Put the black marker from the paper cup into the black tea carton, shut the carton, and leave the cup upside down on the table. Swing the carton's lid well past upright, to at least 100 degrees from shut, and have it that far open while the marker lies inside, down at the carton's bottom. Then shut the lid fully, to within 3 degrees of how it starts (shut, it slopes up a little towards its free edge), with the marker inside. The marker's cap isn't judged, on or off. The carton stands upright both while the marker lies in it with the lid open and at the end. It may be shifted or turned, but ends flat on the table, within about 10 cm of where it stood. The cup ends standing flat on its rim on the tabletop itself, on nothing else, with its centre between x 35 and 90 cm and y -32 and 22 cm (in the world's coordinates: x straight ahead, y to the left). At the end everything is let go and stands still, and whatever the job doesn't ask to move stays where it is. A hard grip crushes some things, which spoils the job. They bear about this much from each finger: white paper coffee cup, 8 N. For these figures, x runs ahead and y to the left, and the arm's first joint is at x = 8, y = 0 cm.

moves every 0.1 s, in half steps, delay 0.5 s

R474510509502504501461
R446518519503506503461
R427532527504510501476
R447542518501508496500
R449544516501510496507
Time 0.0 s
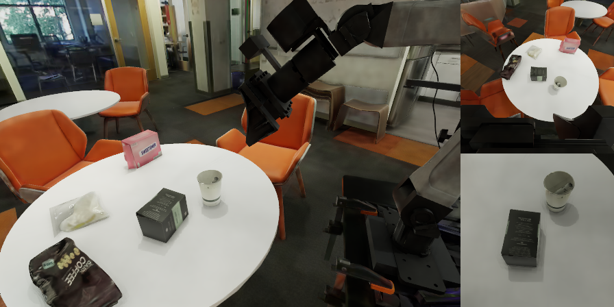C529 R511557366428566522529500596073

R440540520503510500500
R428550522504512498500
R451548513502510494500
R451550513501510496500
R442548516503512500500
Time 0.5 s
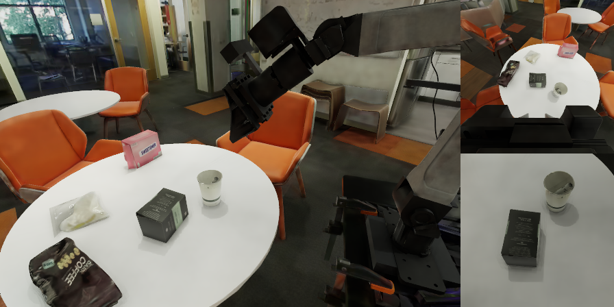C529 R501559370426562526532500595036

R430558519503514500500
R454556510501510496500
R457560510501510496500
R447558512503512500500
R437570512504514501500
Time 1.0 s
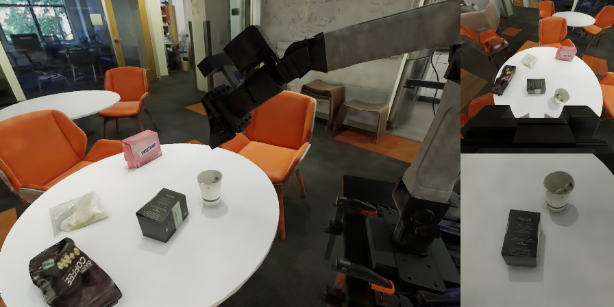C529 R488565374425558531537499593034

R458568506501510496500
R462572504501512496500
R454568508503512500500
R444578507504514501500
R463574503501510496500
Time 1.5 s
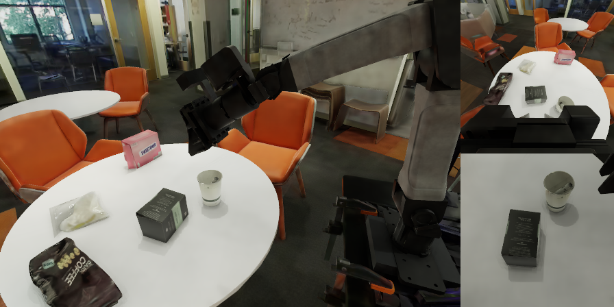C529 R475572377424554537543498590034

R469582502501512496500
R462580504502512501500
R456586502502514501500
R474584496501510496500
R483580496501510496500
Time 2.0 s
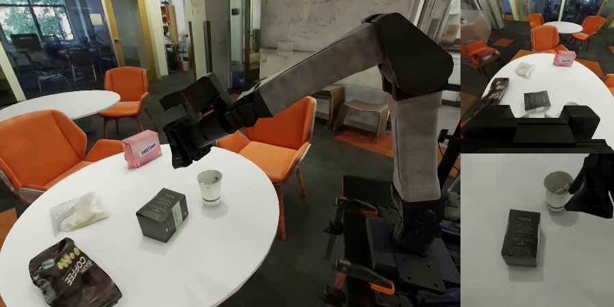C529 R465583379425550543548498587034

R484566497501510498500
R486566498501510498500
R490566496501508496500
R494560495500506494500
R494552495500506494500
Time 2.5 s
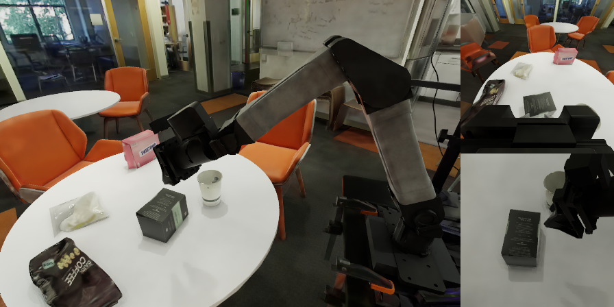C529 R457594380426547548554499584034

R492546493
R492546493500504497500
R495548493
R497552495501504496500
R498548493500504494500
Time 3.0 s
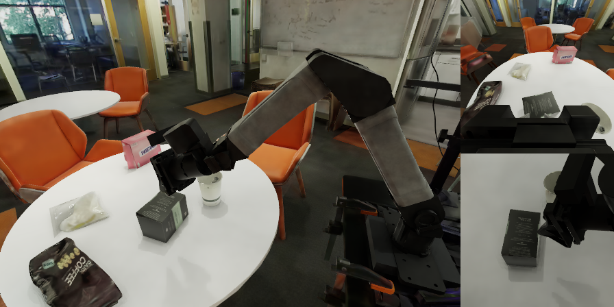C529 R454601380427545551557499582034

R502542491501502493500
R504536493501502493500
R504534493500502494500
R504534493500500494500
R504534493500500494500
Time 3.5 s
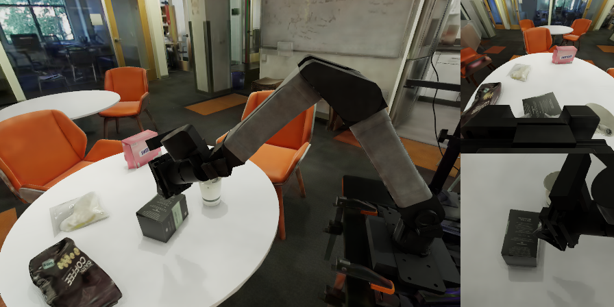C529 R452604380427543553559500581034

R504532493500500494500
R504522495
R503510500
hold
hold
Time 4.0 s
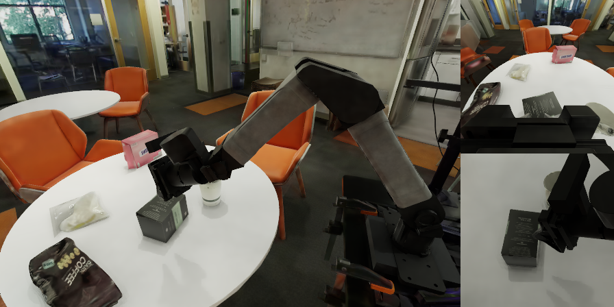C529 R451605380427543553559500581034

hold
R481514518500502497467
R460526537500502497467
R457528540500502497482
R458532548
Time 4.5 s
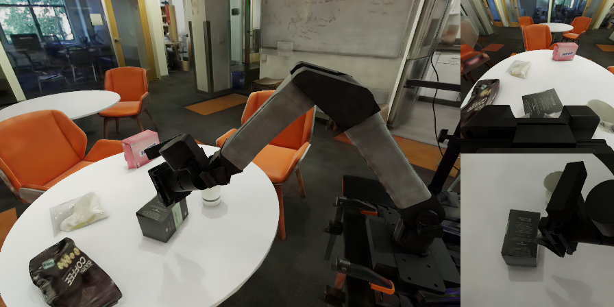C529 R452608379428544553559499581034

R453530560
R457522556
R457526556
R451530553500498497500
R455526546
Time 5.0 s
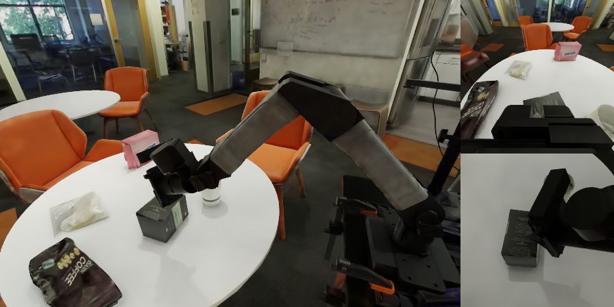C529 R445612381428545554560499580000

R469528539
R477526536
R482522530
R489522525
R496520520
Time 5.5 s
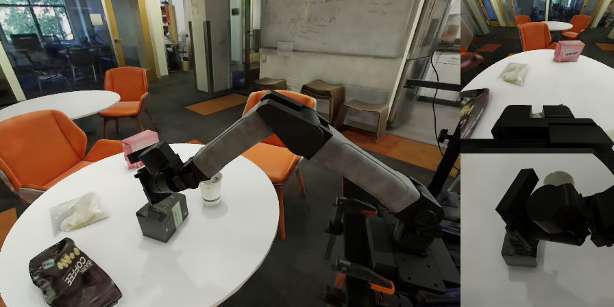C529 R434619391430545555562499579000

R501518517
R514514512
R525514508
R548518499500498494500
R570516492498498490500
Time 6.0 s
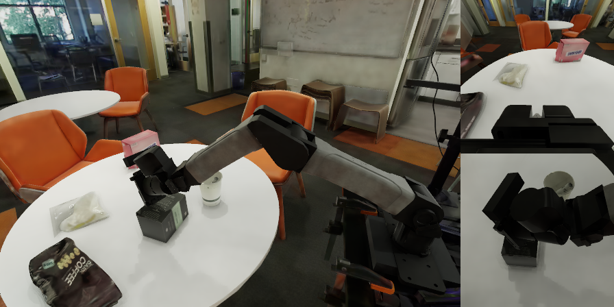C529 R430623394430544555562499579000

R586516487498498487500
R588516484498498487500
R583512484499498489500
R577510485499498489500
R555498492498498490500
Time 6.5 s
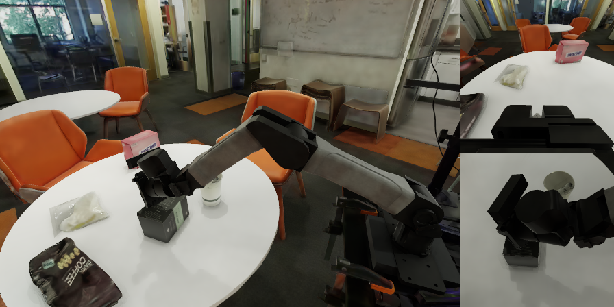C529 R431623394428541556561501579000

R533486499498498490500
R520460501499498492500
R514434502500498494500
R509434505
R500436506
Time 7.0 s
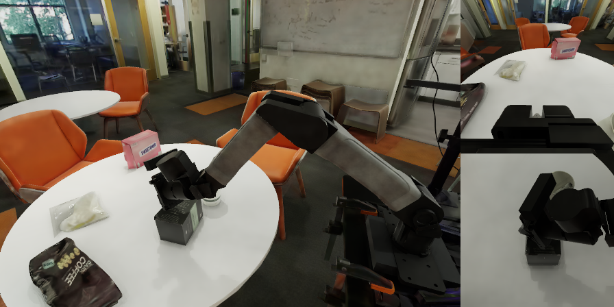C529 R444623391428542556561500579000

R499446507503498505500
R500454506
R502456507
R502456507
R500460506
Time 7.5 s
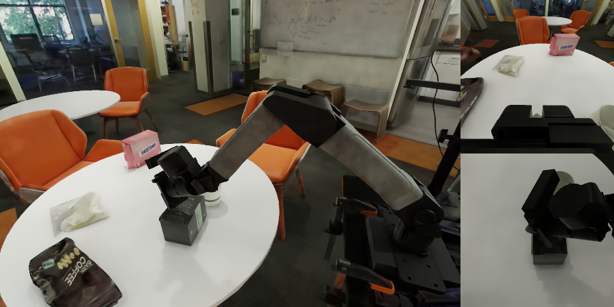C529 R447621390431547555561498579000

R502474504
R504496501
R507512501
R507516501
R503510503
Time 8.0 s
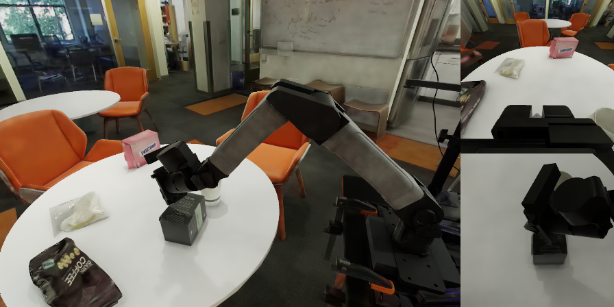C529 R447617390430546555561498579000

R500508503
R500506503
R502506501
R500506500
R500506500
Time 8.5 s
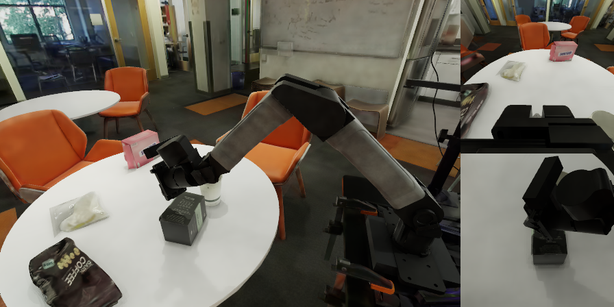C529 R447614390429545555560498580000

R500506500
R500506500
R500506500
R500506500
R500506500
R500506500
R500506500
R500506500
R497486485509504489540
R496464468517510480540
R493456459530514478540
R476446442538514483540
R486466437542514479526
R500490442544516474513
R515508449545518473500
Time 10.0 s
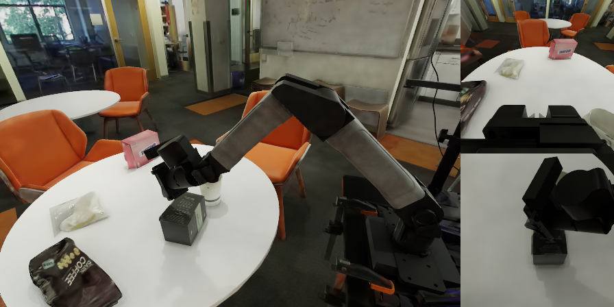C529 R450616391435551557562492578031

R519510450546518471500
R518504449545518476500
R513498448543514481500
R511492457537512487500
R512492465532510491500
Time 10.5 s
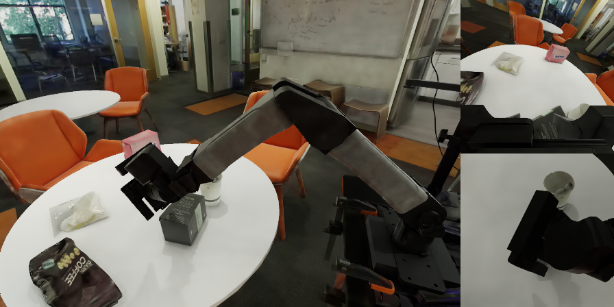C529 R447611379444546569562468572075

R509492471526510491500
R507494474522508493500
R502494473520506496500
R501494472515504497500
R502496470515504497500
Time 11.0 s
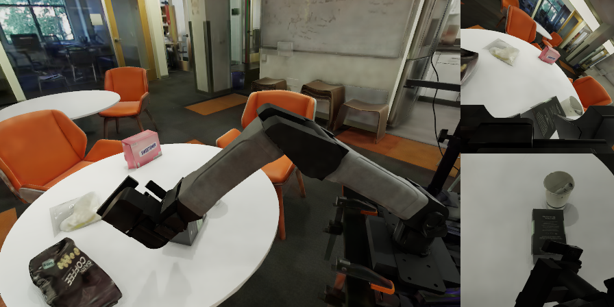C529 R451616369455537582558443558075

R501496469515502497500
R501498469514502496500
R498496475510502498500
R496494480507500501500
R493490483505500504500
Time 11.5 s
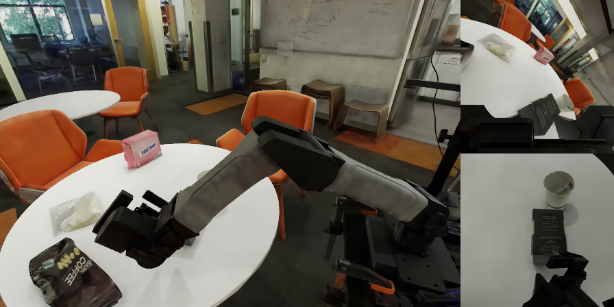C529 R453617367460530587557434549075

R495490485505500504500
R495492485
R495492485
R495494485
R495496488
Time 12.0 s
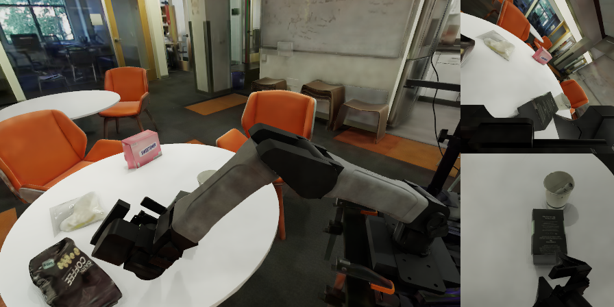C529 R454618364462527588555430545075

R497500495
hold
hold
hold
hold
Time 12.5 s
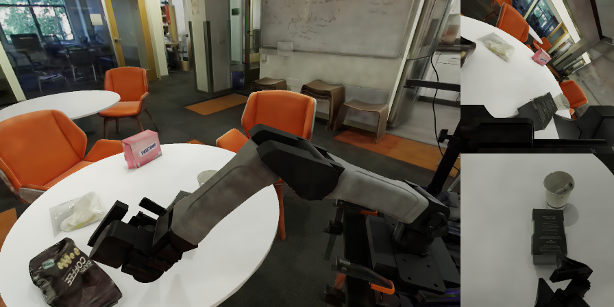C529 R453617363462525589556430544075

hold
R489514528507500492500
R480528551516500485500
R488528545516500479500
R499536565520500467500
R493534576522502469500
R493520560518500473500
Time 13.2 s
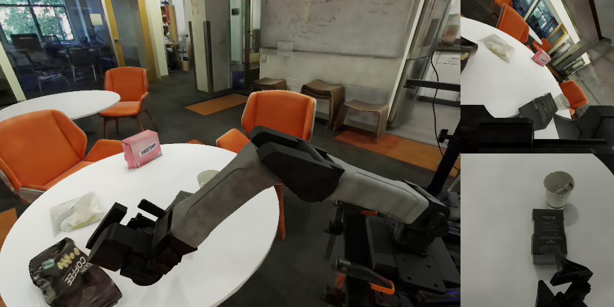C529 R452617362460523589558431544075

R499520562518500468500
R497520564519500469500
R507510553515500476500
R526504544510500477500
R529490528506498481500
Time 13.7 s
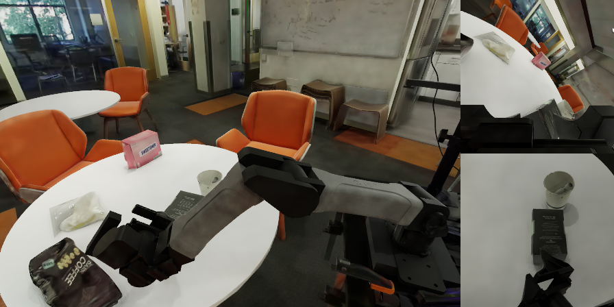C529 R447624370461517590553424537075

R527480518502498486500
R509452513
R498434511
R495430512498498506500
R494430513498498506500
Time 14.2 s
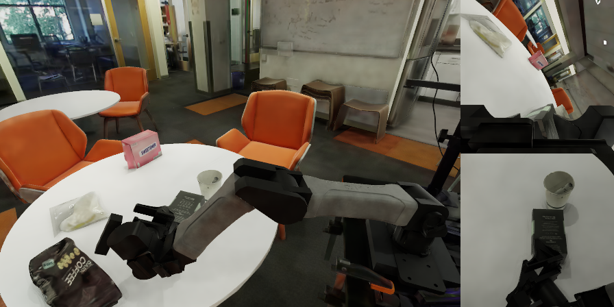C529 R448629379464513592544415529075

R495432515498498506500
R498434514
R501432514498498506500
R501428514496500507500
R504422514494500516500
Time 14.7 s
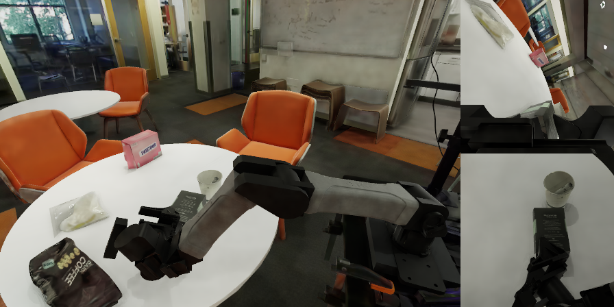C529 R452628380464514592538412528075

R508418512492502525500
R518414513487504536500
R525412511482506548500
R533416510480506557500
R539420510479506561500
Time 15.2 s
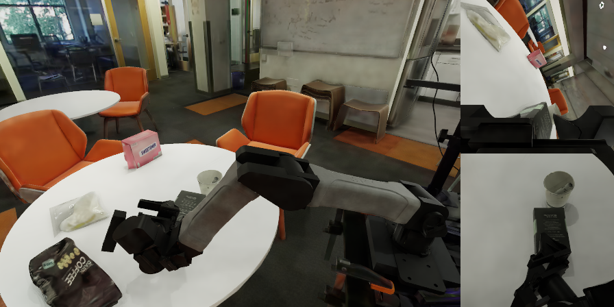C529 R452622380464514592539412529075

R545434510479506561500
R549444508477508560500
R554456507479508558500
R556462506477508560500
R561470506477508560500
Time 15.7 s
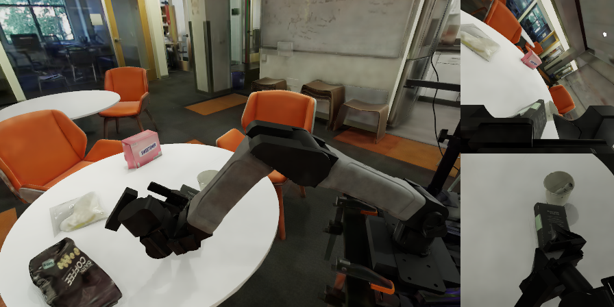C529 R457612380464514592555424533075

R563474504477506560500
R567482502477508560500
R568488501479506558500
R564494500480506554500
R558496497483506544500
